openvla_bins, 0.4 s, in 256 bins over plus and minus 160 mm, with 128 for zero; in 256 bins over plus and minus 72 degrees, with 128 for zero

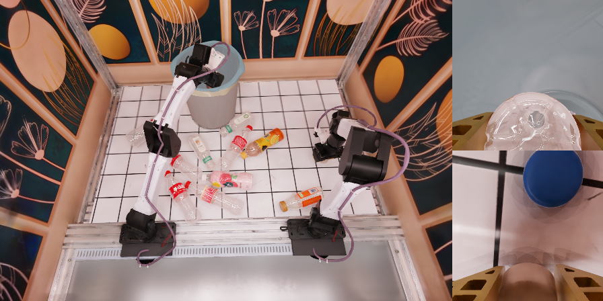R 404 33 1039, 2 48 88, 98 -19 8, 35. L -57 -317 1054, 26 -25 93, 84 53 -9, 55. Camera 952, -3 -49 -87

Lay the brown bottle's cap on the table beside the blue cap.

128 127 128 128 128 128 0 127 129 129 128 128 128 38
